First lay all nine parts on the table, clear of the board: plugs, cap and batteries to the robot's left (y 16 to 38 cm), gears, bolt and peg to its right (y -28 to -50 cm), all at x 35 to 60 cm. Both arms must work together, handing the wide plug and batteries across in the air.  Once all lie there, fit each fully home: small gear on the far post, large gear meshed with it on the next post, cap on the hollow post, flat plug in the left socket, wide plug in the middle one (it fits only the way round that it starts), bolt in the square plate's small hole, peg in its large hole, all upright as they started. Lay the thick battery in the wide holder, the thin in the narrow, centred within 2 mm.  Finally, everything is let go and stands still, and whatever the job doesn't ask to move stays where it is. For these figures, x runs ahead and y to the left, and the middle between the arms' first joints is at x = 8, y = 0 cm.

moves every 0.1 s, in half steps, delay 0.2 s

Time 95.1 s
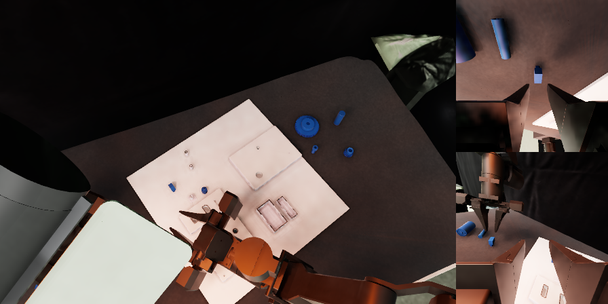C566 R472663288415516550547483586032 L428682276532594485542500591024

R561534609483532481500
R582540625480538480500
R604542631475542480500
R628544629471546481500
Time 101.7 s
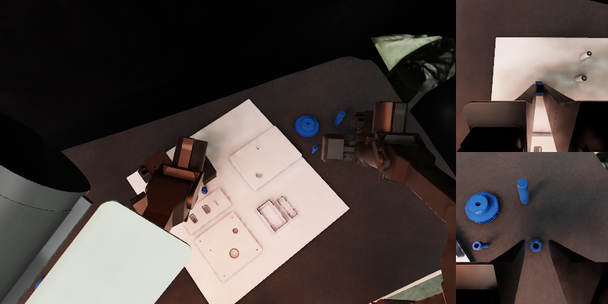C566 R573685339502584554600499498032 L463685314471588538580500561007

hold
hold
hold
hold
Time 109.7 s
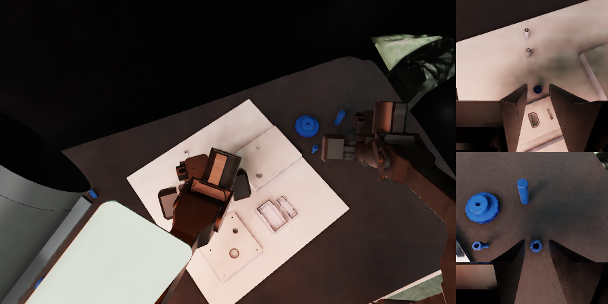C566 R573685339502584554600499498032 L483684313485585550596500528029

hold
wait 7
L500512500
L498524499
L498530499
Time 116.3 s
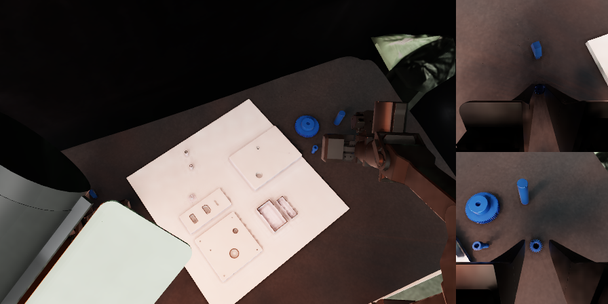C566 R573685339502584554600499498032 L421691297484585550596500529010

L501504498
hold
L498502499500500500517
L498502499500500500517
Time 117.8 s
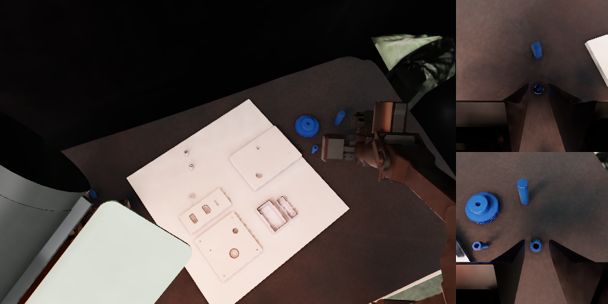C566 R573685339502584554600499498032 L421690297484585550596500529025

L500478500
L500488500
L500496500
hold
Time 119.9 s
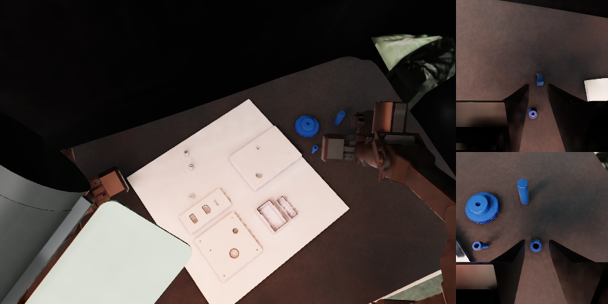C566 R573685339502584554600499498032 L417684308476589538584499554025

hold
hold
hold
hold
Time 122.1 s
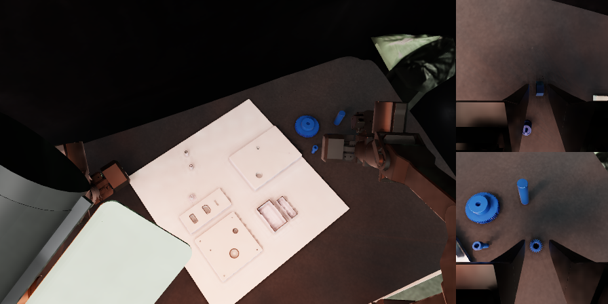C566 R573685339502584554600499498032 L416690310473590534579500561025

L499500502500500500475
L500498500500498500489
L502498501500500500494
L499498502500500500494
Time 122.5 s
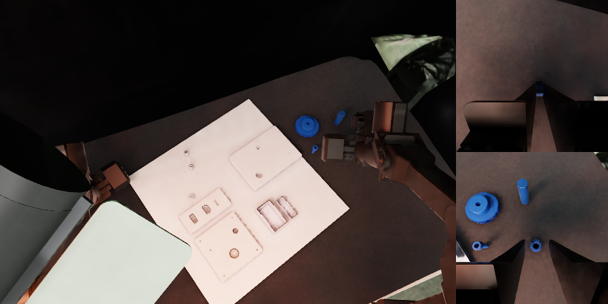C566 R573685339502584554600499498032 L416690310473590534579501561007

L497498501500500500494
L500498500
L501494498
L501486498
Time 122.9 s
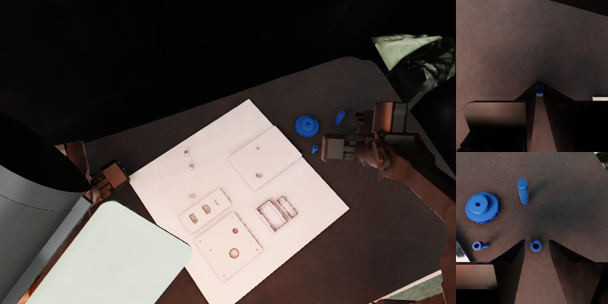C566 R573685339502584554600499498032 L416690310473590534579500561007

L500474500
L498470499
L500470500
L500470500
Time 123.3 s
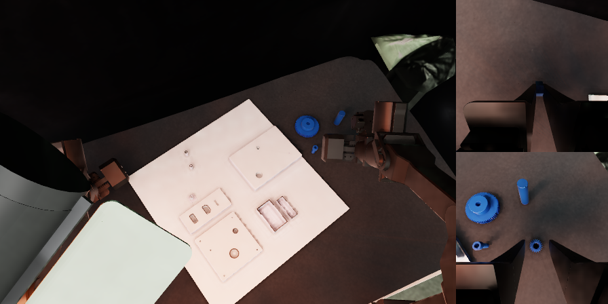C566 R573685339502584554600499498032 L416687310473590534579501561007

L501472498
L500482500
L499492502
hold
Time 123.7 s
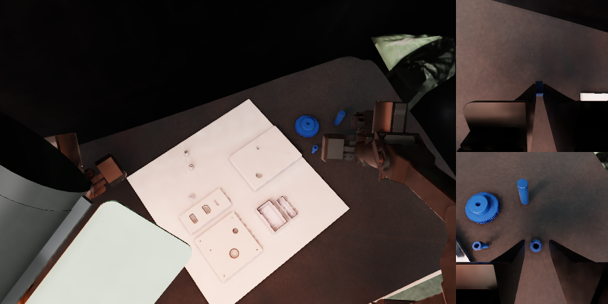C566 R573685339502584554600499498032 L416682310473590534579501561007

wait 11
L515502499
L559506500
L613510500499500497494
L656512492
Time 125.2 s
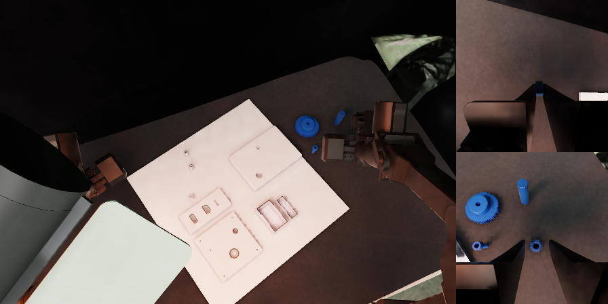C566 R573685339502584554600499498032 L418681310473590534579501561007

L678514477499500497494
L683512459
L672510447
L646508444502502501494
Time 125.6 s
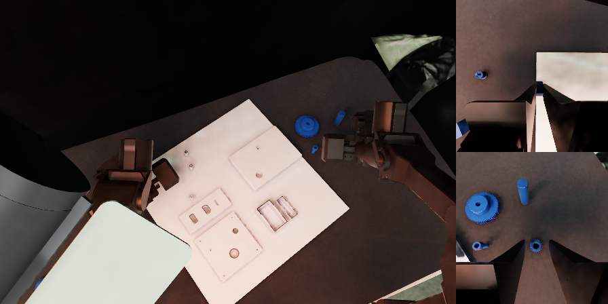C566 R573685339502584554600499498032 L449683307474591533579501561007

L609506450
L565504466504500501494
L525502484
L501500496
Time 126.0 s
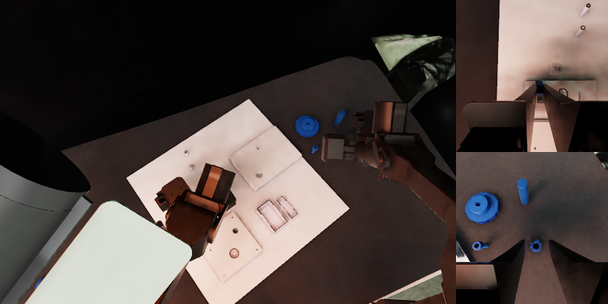C566 R573685339502584554600499498032 L475685296474590534580501560007

hold
hold
hold
hold
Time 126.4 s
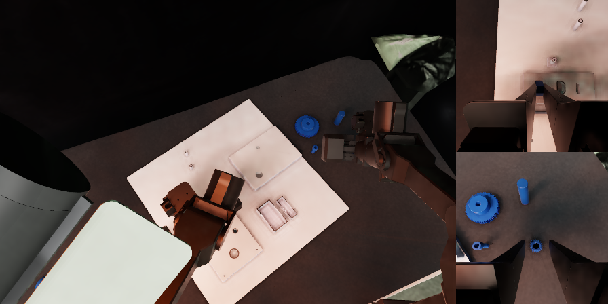C566 R573685339502584554600499498032 L477685295473590535580500561007

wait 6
L502504501
L501508498
L499512497
L500508500
L500504500
L498504499
L501506498
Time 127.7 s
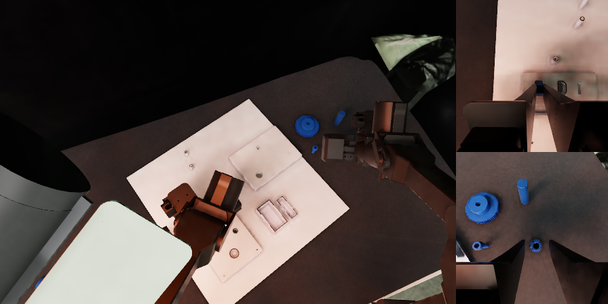C566 R573685339502584554600499498032 L477686295473590535580500561007

L502504501
L500504500
L497502501
L500504500
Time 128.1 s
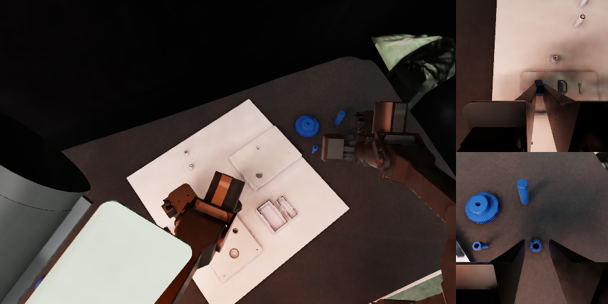C566 R573685339502584554600499498032 L477687295473590535580500560007

hold
L502506501
L500506500
L500508500
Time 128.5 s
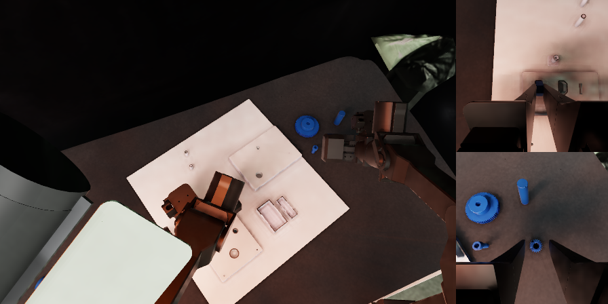C566 R573685339502584554600499498032 L477687295473590535580500561007

L500510500
L499510502
L500508500
L500504500
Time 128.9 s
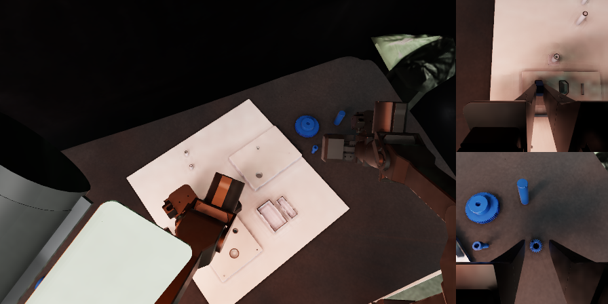C566 R573685339502584554600499498032 L477688295473590535580500561007

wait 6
L498498499
L499496502500500500514
L500498500500500500514
L500500500501500498513
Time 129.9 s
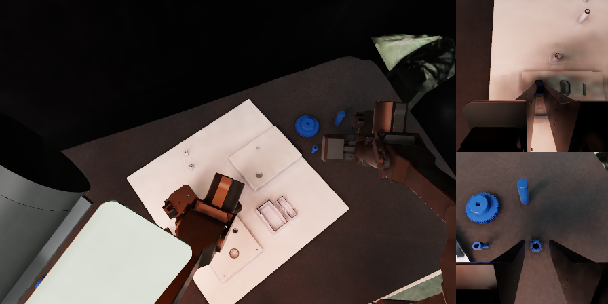C566 R573685339502584554600499498032 L477689295473590535580501561007

hold
hold
hold
hold
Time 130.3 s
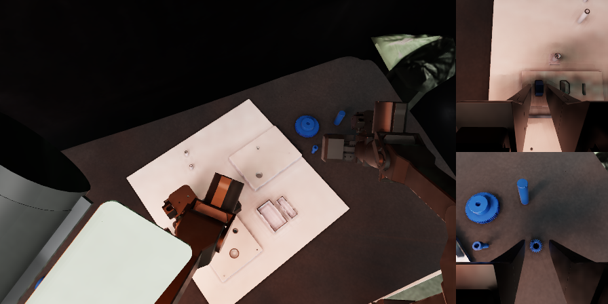C566 R573685339502584554600499498032 L477689295473590535580500561019

L499490502
L498486499
L502480501
L502480501
L500480500500500500509
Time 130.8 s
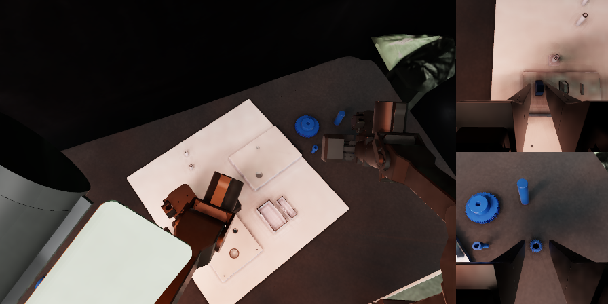C566 R573685339502584554600499498032 L477687295473590535579500561019

L500480500500500500509
L500488500
L502496501
hold
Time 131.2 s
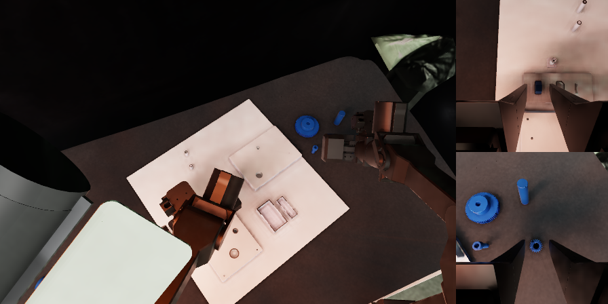C566 R573685339502584554600499498032 L477684295473590534579500561029

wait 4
L475500498500494500500
L412500483500478500500
L343502463500460500500
L304506436500446500500
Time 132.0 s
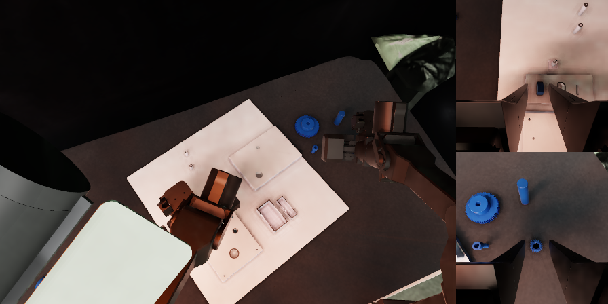C566 R573685339502584554600499498032 L473683295472590534578500563028

L308508412498442499500
L347510407498450499500
L405508434500468500500
L462504469500488500500
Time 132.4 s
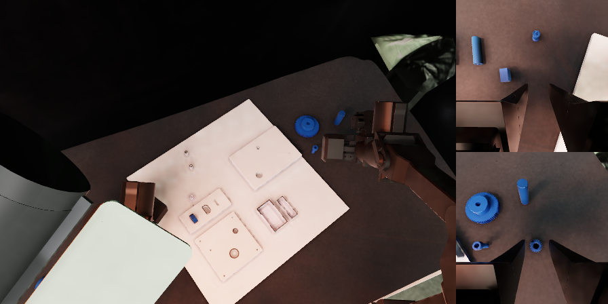C566 R573685339502584554600499498032 L438684282462590522551501586028

L494500494
hold
hold
hold
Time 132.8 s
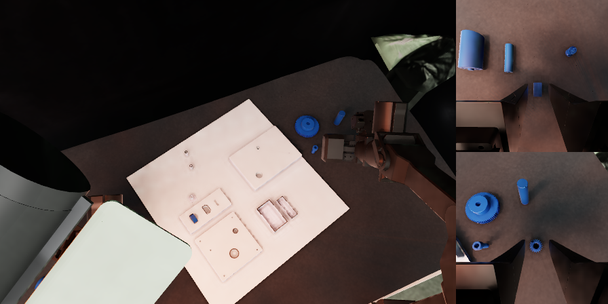C566 R573685339502584554600499498032 L429684276461590518542500591028

L500510500
L502520501
L503526499
L503524499500502500500
L500514500
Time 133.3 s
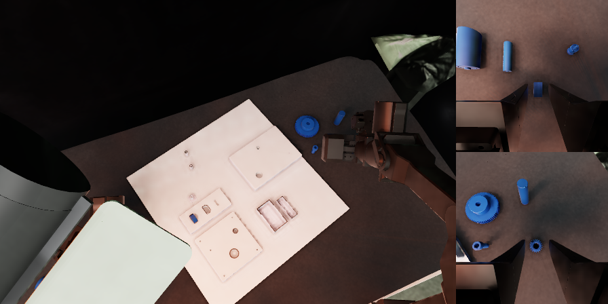C566 R573685339502584554600499498032 L429687276461590518542500591028

L500510500
L500510500
L500508500
L500504500
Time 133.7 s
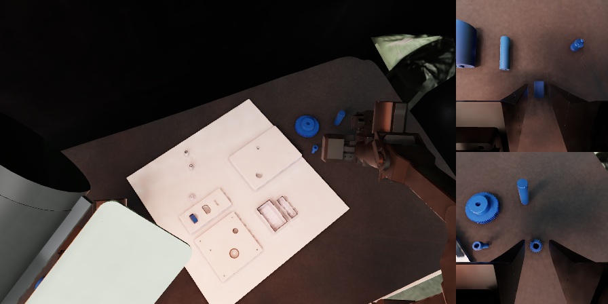C566 R573685339502584554600499498032 L430689275461590518543500590028

L500500500500500500479
L500500500500500500479
L499500502500500500491
hold
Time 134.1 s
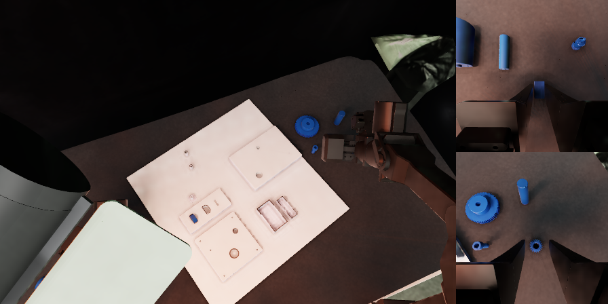C566 R573685339502584554600499498032 L430690275461590518543500590012

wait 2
L502496501
L500494500
L501484498
L500474500
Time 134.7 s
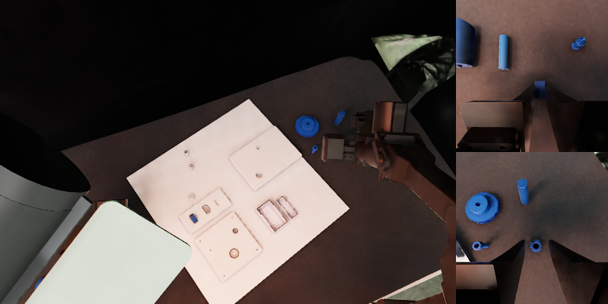C566 R573685339502584554600499498032 L430690275461590518543501590009

L500470500
L500468500
L500470500
L500470500
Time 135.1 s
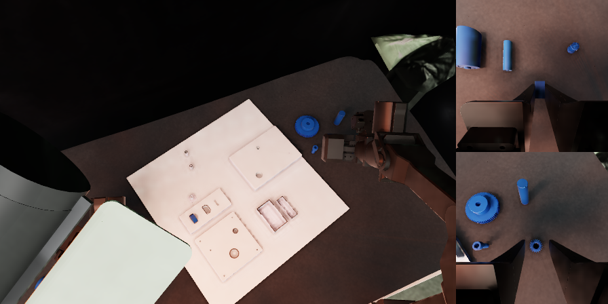C566 R573685339502584554600499498032 L430685275461590518543501590009

L500482500
L499494502
hold
hold
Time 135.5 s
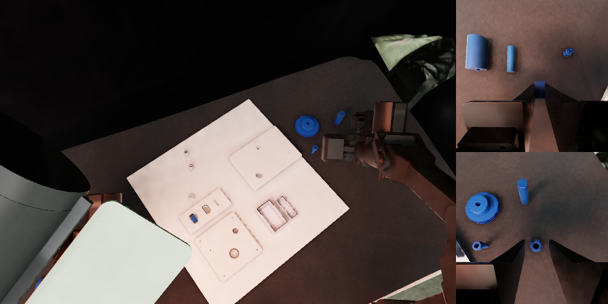C566 R573685339502584554600499498032 L430681275461590518543501590009

hold
L510498512502504501500
L543492541502514501500
L587490572500526500500
L630490594500536500500
L663492597500542500500
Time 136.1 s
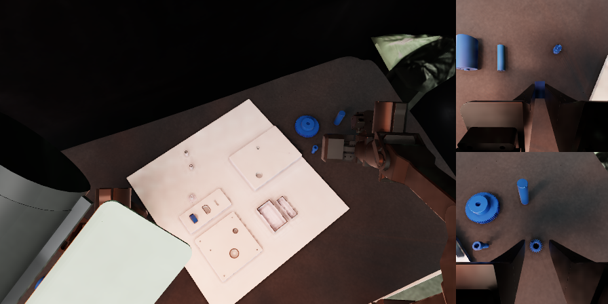C566 R573685339502584554600499498032 L435680281462590521549500587009

L681498582500544500500
L676502559500542500500
L651506535500534500500
L598504518500520500500
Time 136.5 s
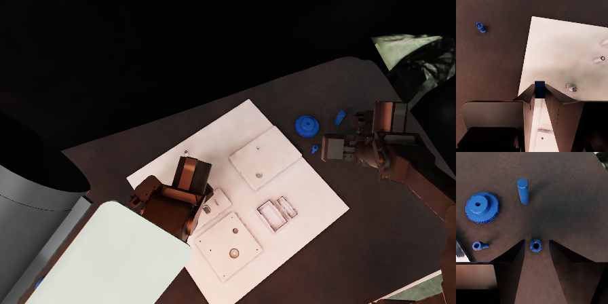C566 R573685339502584554600499498032 L468680298470590531572500570009

L538502505500508500500
L506500500
hold
hold
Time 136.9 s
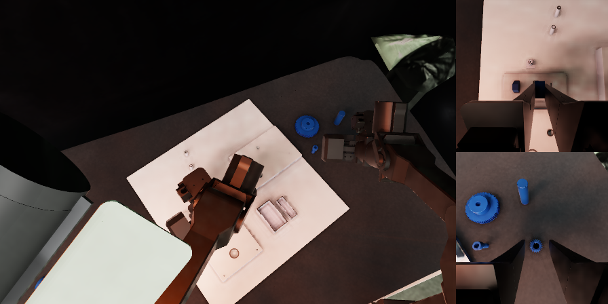C566 R573685339502584554600499498032 L484681301474590534580500560009

hold
L500508500
L500514500
L499514502
L500514500
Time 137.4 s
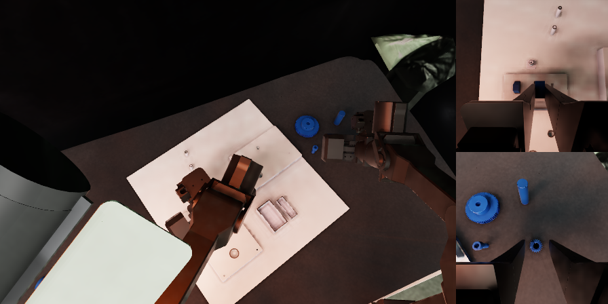C566 R573685339502584554600499498032 L484681301474590535580500560009

L500516500
L502514501
L500510500
L500508500
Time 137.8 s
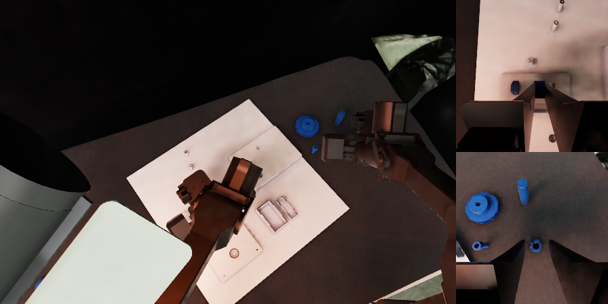C566 R573685339502584554600499498032 L484684301474590535580500560009

L499510497
L498508499
L500504500
L500504500
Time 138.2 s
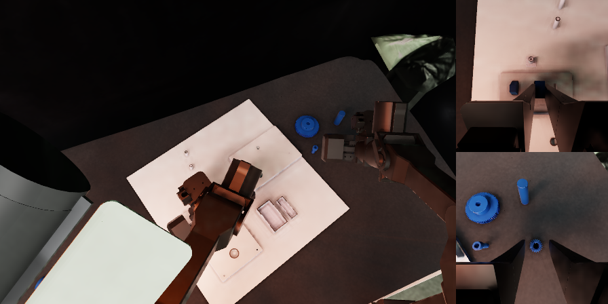C566 R573685339502584554600499498032 L484686301474590535580500560009

L500504500
L503504499
L502504501
L497502501
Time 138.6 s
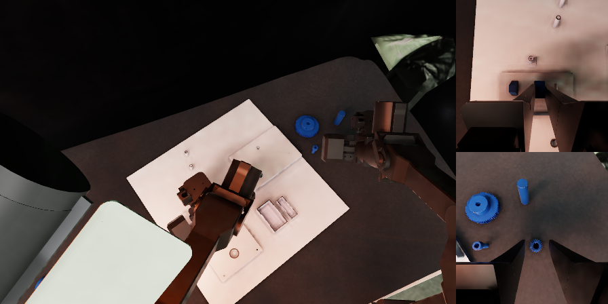C566 R573685339502584554600499498032 L484686301474590535580500560009

L498502499
L500502500
L502506501
L502508501
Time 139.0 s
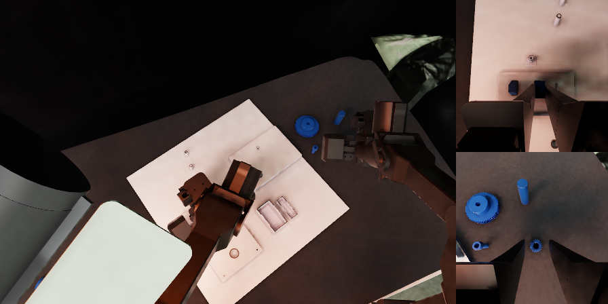C566 R573685339502584554600499498032 L484687301474590534580500560009

L500510500
L500508500
L497510501
L499508502
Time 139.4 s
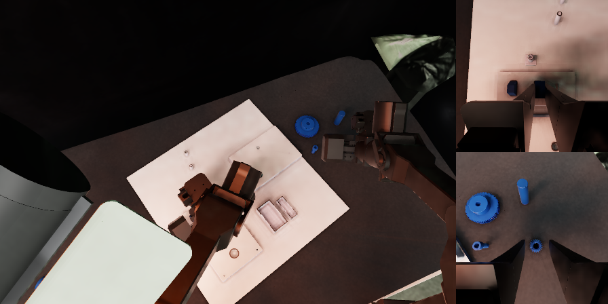C566 R573685339502584554600499498032 L484688301474590535580500560009

L500506500
hold
hold
hold
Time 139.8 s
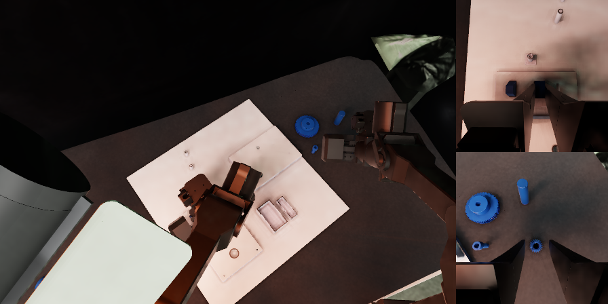C566 R573685339502584554600499498032 L484689301474590535580500560009

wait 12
L500498500
L503496499
L500496500500500500514
L499498502500500500514
L500498500500500500510
hold
hold
hold
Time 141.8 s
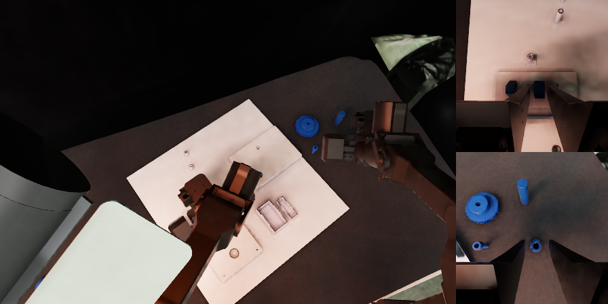C566 R573685339502584554600499498032 L484689301474590534580501560022

hold
L500492500
L500484500
L500480500
L500480500
L500480500500500500508
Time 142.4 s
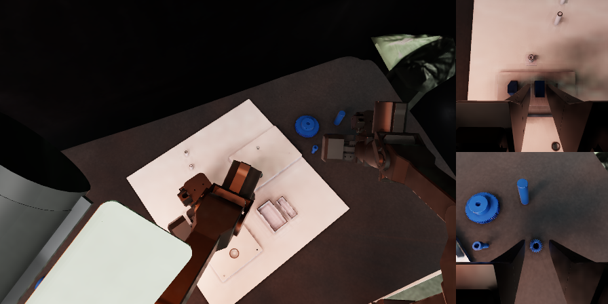C566 R573685339502584554600499498032 L484687301473590534580501560021

L500478500502500501508
L500486500
L500496500
hold
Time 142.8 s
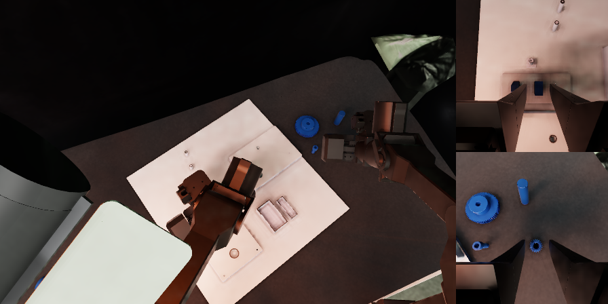C566 R573685339502584554600499498032 L484684301473590535580501560030

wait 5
L493500502
L477504505498502499500
L454504511497506497500
L433506514497510497500
L416508514499512497500
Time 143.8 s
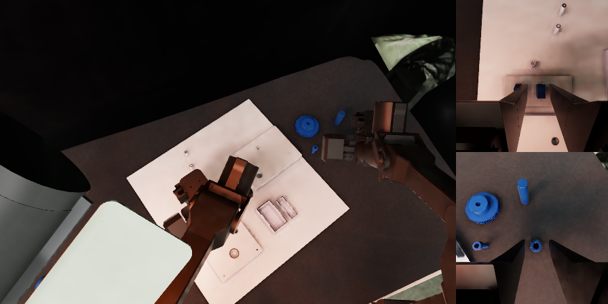C566 R573685339502584554600499498032 L481684302474590535580500559029

L399510510499514497500
L390506505501518498500
L383504500504518499500
L381504493506520502500
